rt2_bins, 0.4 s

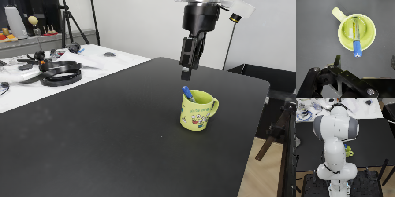R 421 -69 161, 0 0 -100, -22 98 0, 88. Camera 250 323 323, 54 -67 -50, -77 -64 2

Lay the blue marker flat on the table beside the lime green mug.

0 130 125 111 128 128 128 0
